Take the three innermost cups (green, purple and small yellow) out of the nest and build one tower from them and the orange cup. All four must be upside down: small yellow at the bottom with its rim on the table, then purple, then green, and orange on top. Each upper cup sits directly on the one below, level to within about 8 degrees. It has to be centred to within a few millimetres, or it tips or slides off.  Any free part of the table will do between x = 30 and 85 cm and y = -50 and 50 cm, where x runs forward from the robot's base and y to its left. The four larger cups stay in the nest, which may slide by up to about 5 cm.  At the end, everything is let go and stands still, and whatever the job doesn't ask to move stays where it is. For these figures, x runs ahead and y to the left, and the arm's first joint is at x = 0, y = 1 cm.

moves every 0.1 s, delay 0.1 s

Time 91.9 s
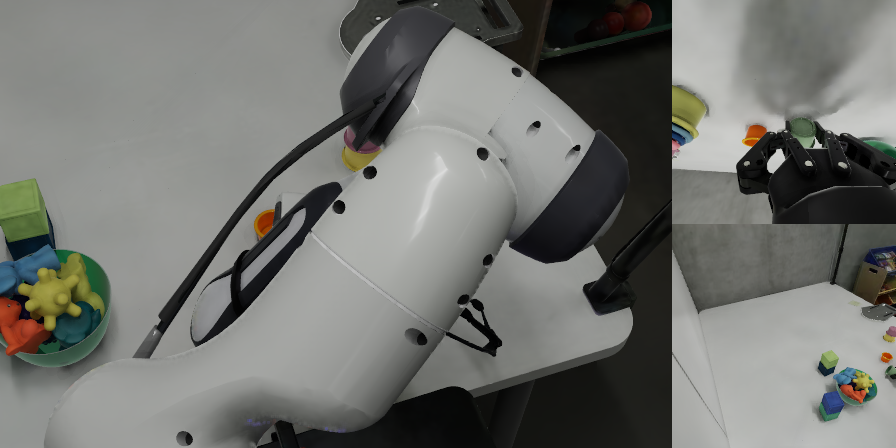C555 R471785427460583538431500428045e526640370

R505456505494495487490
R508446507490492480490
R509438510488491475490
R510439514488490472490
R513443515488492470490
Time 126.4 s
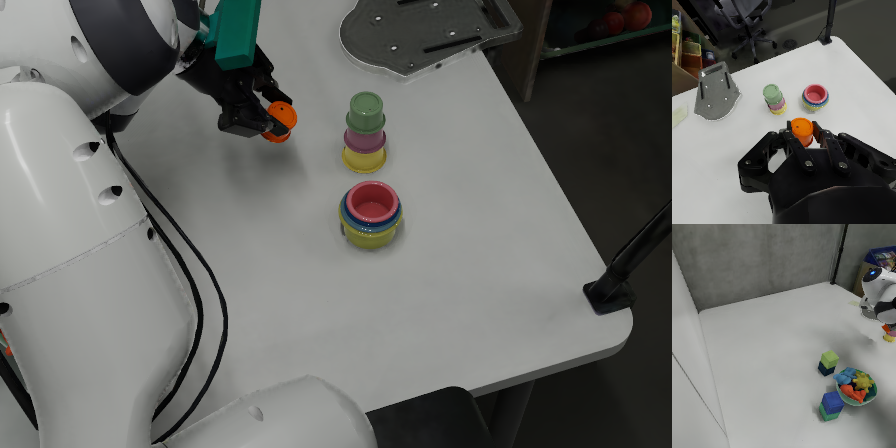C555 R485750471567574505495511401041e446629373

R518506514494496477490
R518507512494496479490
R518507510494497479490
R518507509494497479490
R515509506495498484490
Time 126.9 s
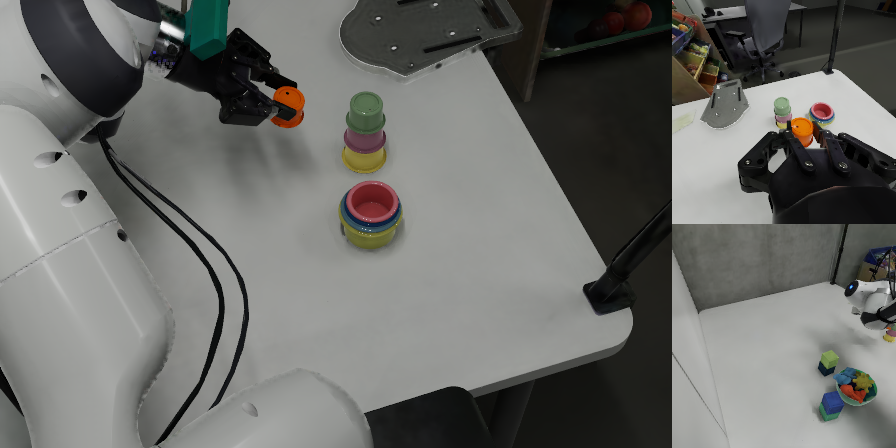C555 R487748476582556506503506400041e439641375

R514510505494498484490
R515509504494497484490
R515509502494498486490
R514510501495499489490
R513510499495500493490
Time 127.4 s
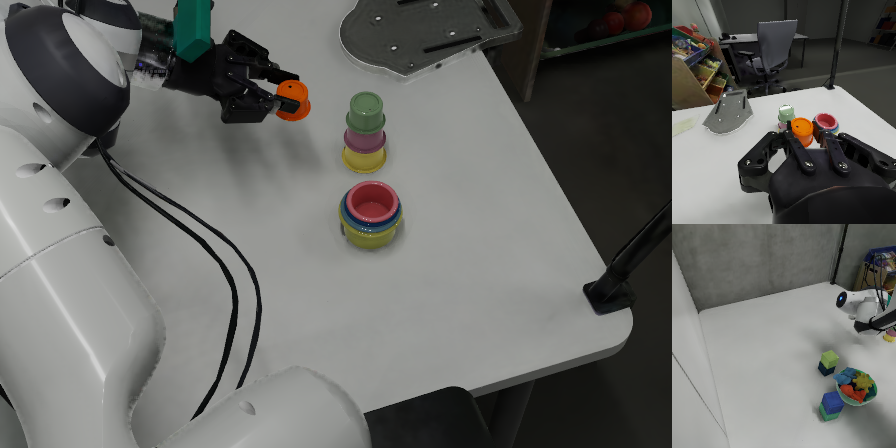C555 R488748478589545508506504400041e436649376

R513509498496500495490
R513508496496500496490
R513508495495501497490
R511508495496501497490
R508507498497501499490
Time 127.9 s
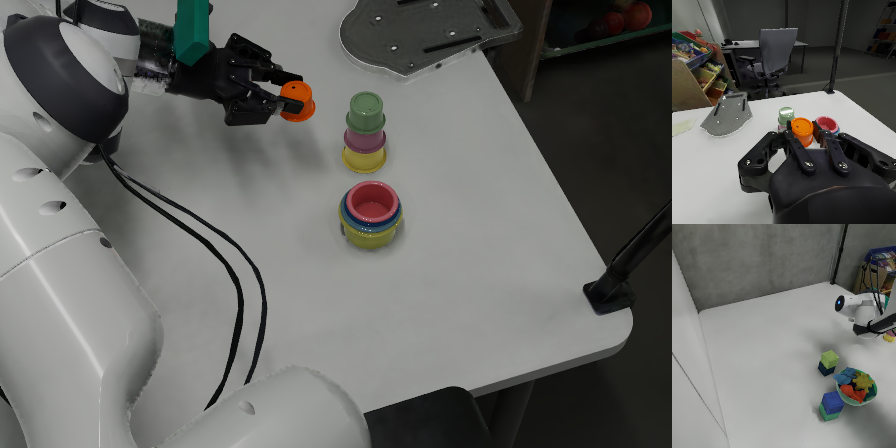C555 R489749478591541507507502400041e436652376

R505505500
R502503501
hold
R497500499
R497500498
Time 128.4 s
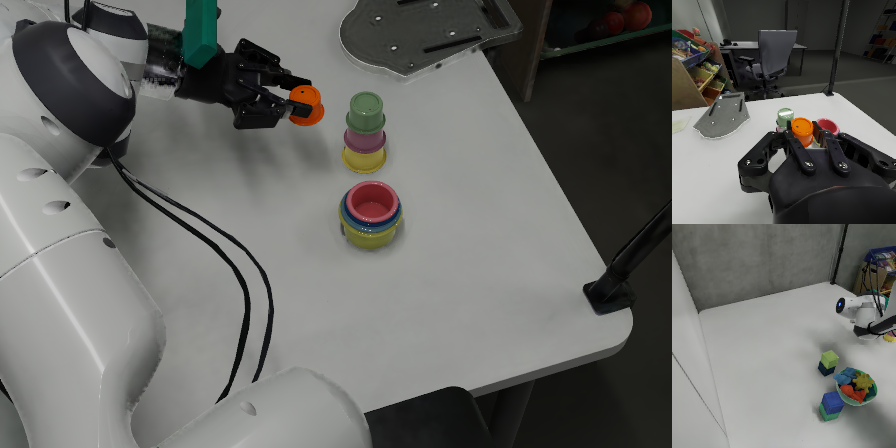C555 R492750478592540506507500400041e437654377

R497501497
R498501498
R500500498
hold
R501499499
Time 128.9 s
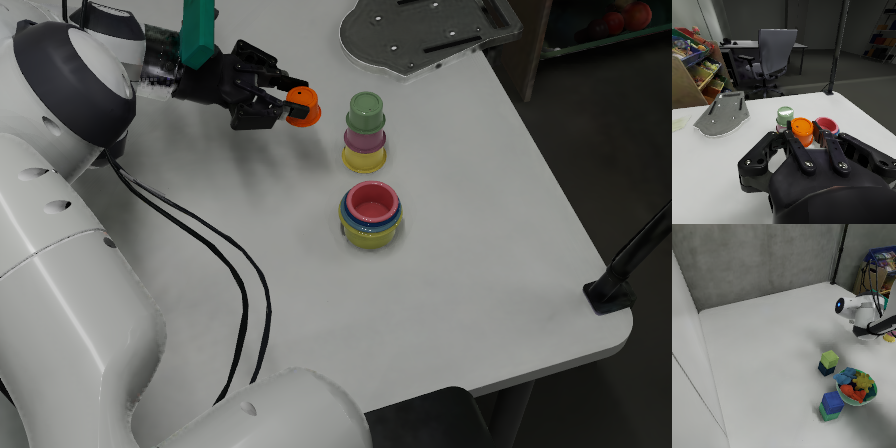C555 R491751478591540506507499400041e437654377

hold
hold
R499499499
hold
hold
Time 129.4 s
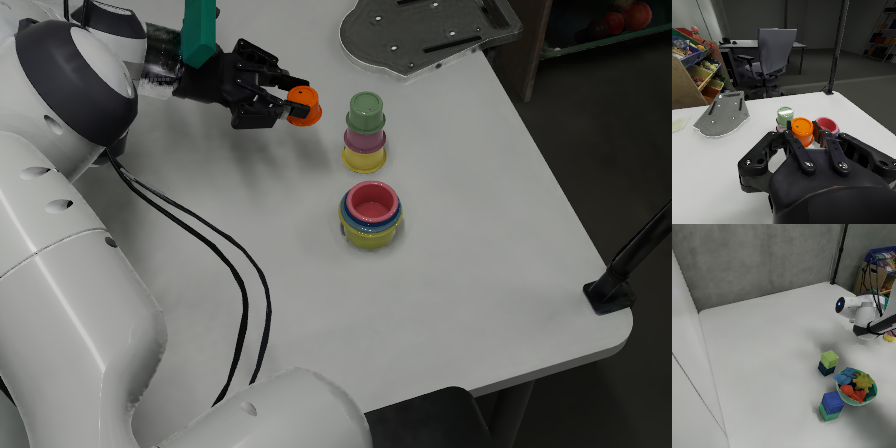C555 R491751478591541506506500400041e437654377

hold
R501500498
R501500498
R501500498
R504500499
R507500501
R517499505
R526499509
R535500514
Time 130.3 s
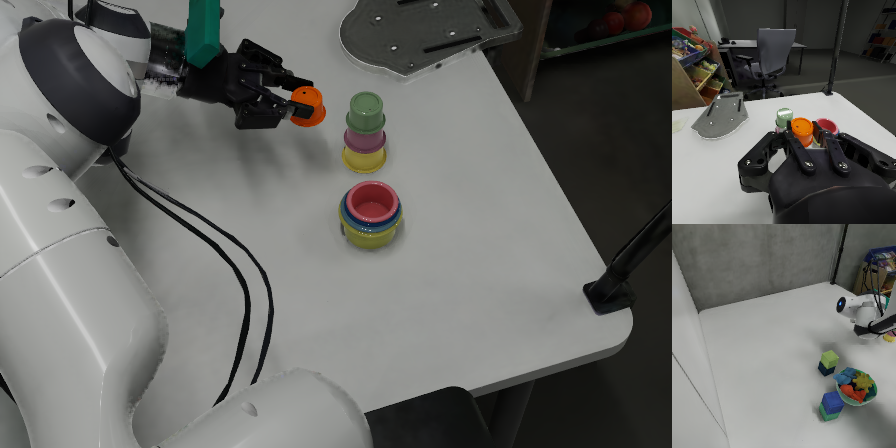C555 R494750478592540504505499400041e439653378

R537501517
R534501519
R528500519500497500490
R521500519500496500490
R516500518500496500490
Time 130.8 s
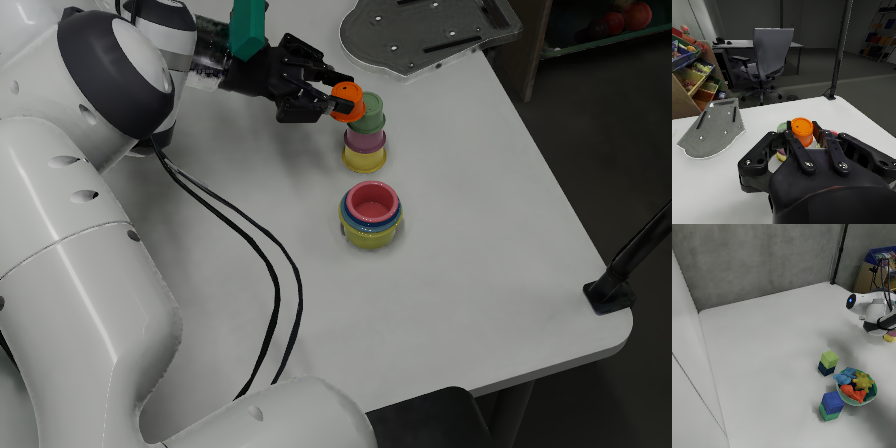C555 R506750480591541503503500400041e444653381

R512501517500496499490
R508501516500496499490
R507502516500496499490
R508503516500496499490
R508504516500496499490
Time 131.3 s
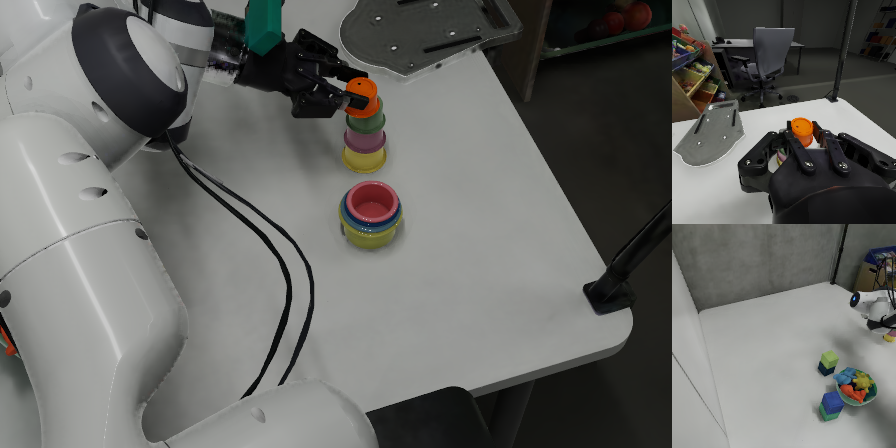C555 R510750482591541503503499400041e446653382

R507506516500496499490
R504508516500496499490
R502509515500496499490
R501510515500496498490
R500509514500496499490
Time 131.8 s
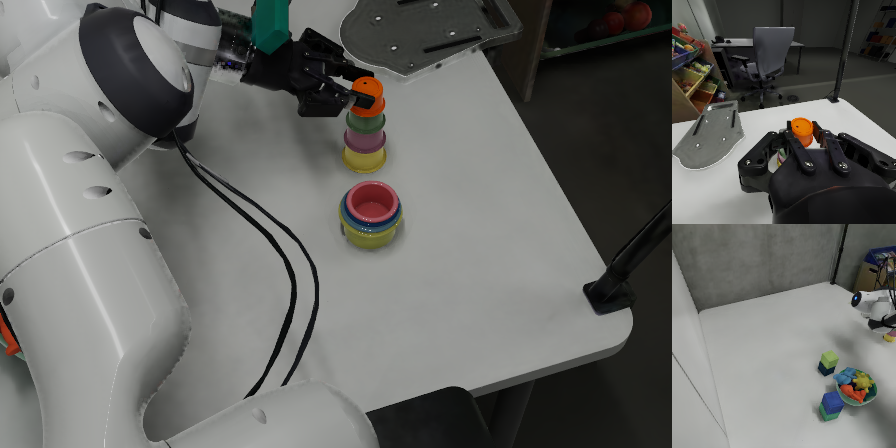C555 R512750482591542502503499400041e447654382

R500508514501496499490
R501507514501496499490
R501506514501496499490
R501505513501496499490
R501504511500497499490
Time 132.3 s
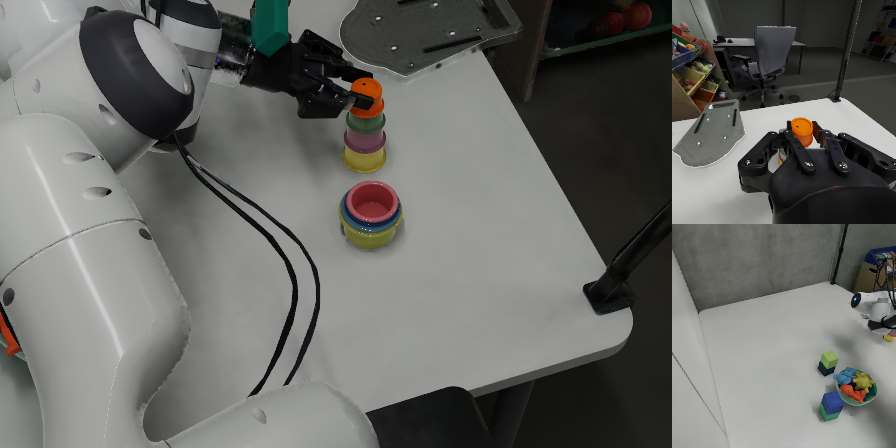C555 R512752483591542504504499400041e447655383

R501503508
R500502505
R500501502
hold
hold
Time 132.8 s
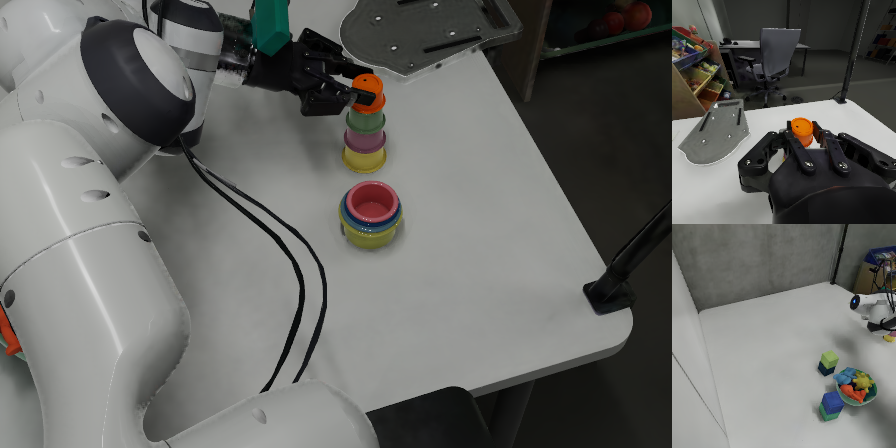C555 R512753486591540507507499400041e447658383

R499499498
R499500498
R499500497
R499500497
R500499498
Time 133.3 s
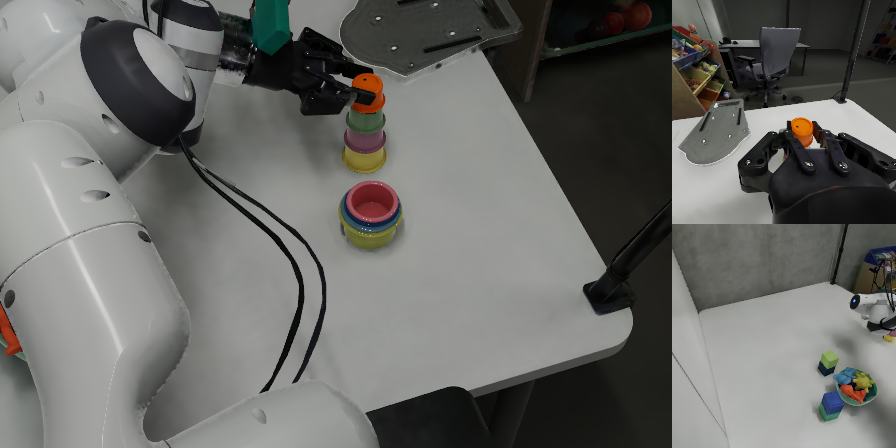C555 R512753486591541506507499400041e447658383

R500499498
R500499498
R500499498
R500499498
R500499498
R500499498
R500499498
R500499498
R500499498
R500499498500500500540
R500499498500500500540
R500500498500500500540
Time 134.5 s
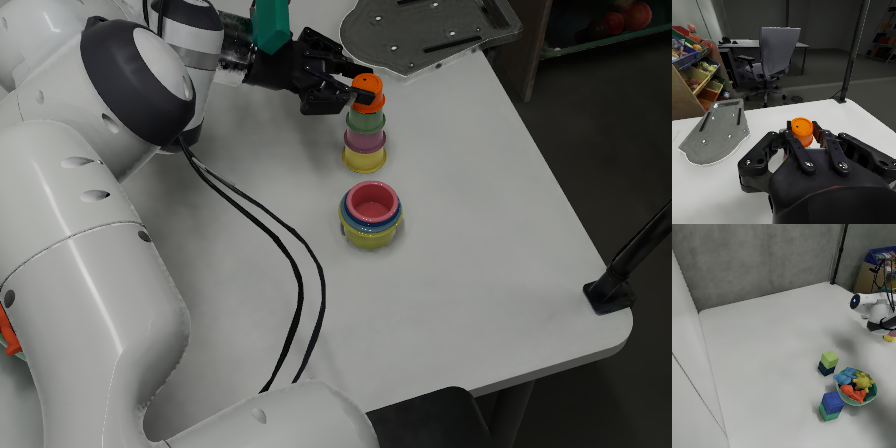C555 R512753486591541506507499400044e447658383

R499500499500500500539
R496498499500500500530
R493496499500500500521
R483491499500500500512
R475485498
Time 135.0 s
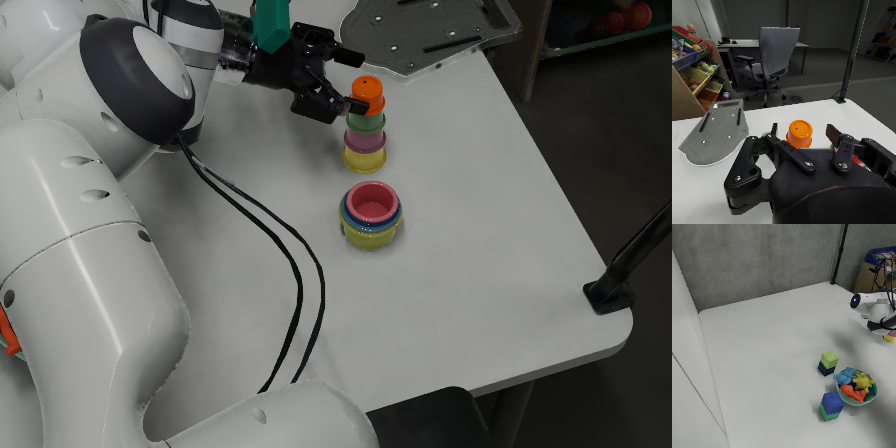C555 R512752486591541506507500400086e447657383

R464481496
R460480493
R464484492
R469488492
R475492493
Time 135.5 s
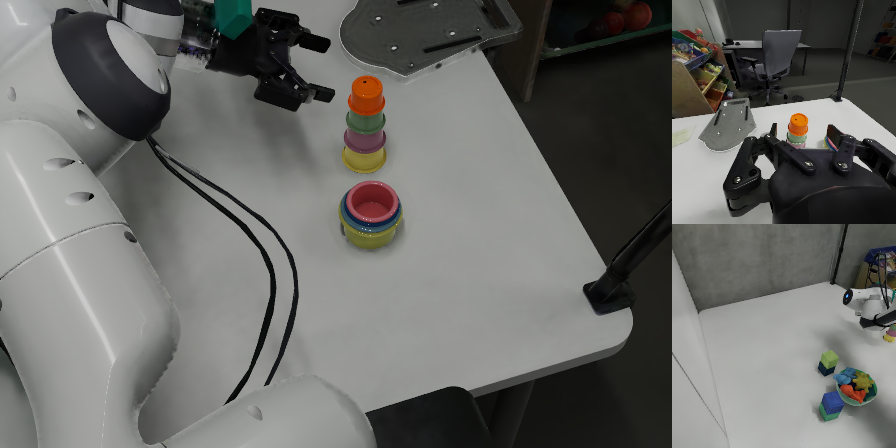C555 R499745486591541507508500400088e442654380

R480495494
R483496495
R486497496
R488497497
R488498498
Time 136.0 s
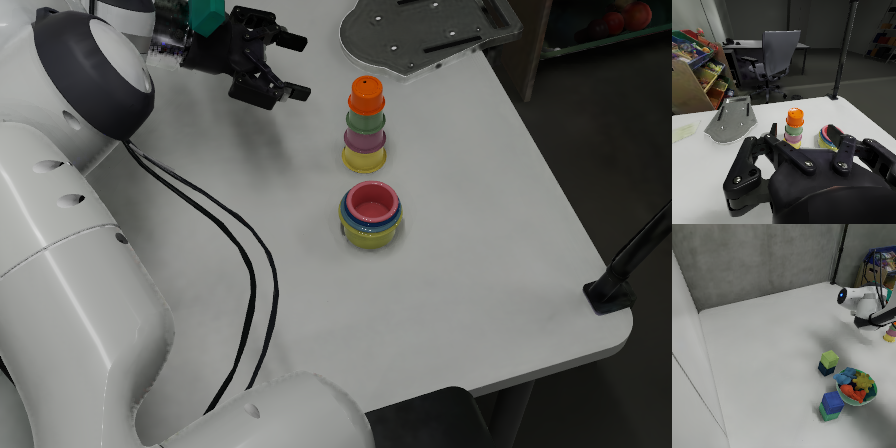C555 R493744485591541507508500400088e440652379

R488498498
R487498499
R489498500
R491498501
R493498501
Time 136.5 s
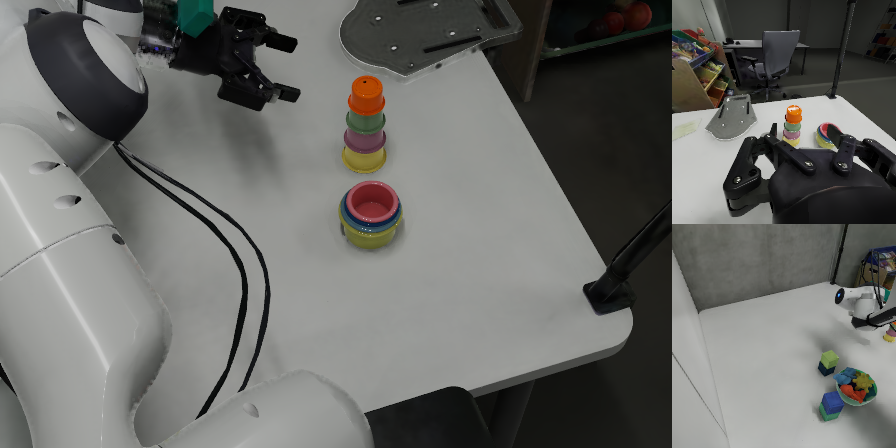C555 R490744484591541507508499400088e439652378

R494499501
R495499501
R496499501
R496499501
R496499501
R496500502
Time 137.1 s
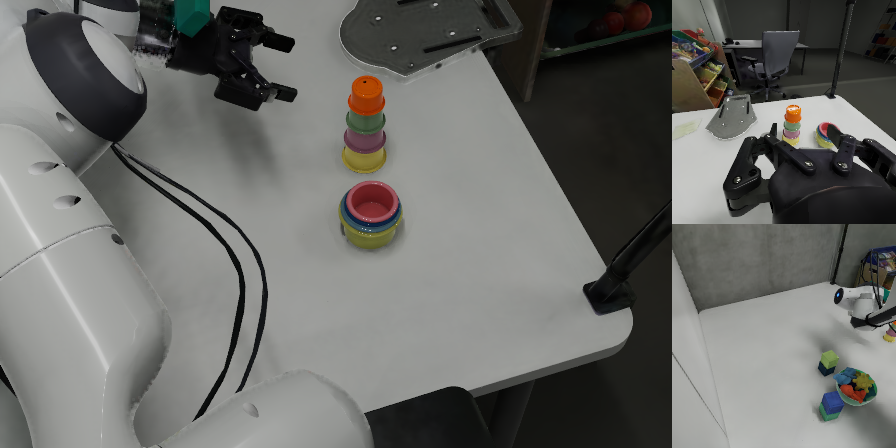C555 R489743483591541506507499400088e439652378

R498501502
R500502503
R502503503
R502504502
R502503502
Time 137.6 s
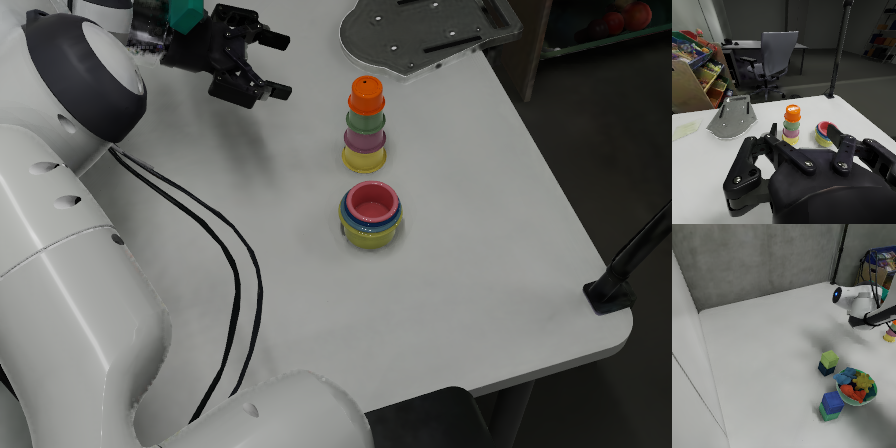C555 R488743484591541505506499400088e439653378

R502502502
hold
hold
hold
hold
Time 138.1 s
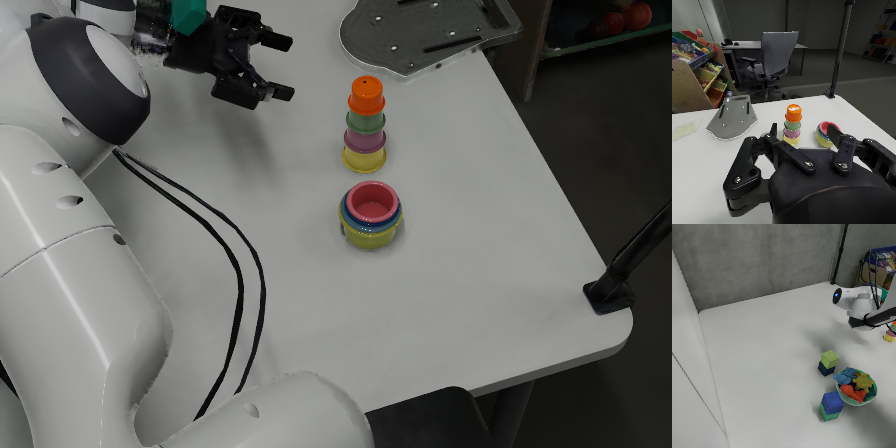C555 R488743484591541506506499400088e439654379

hold
hold
hold
hold
hold
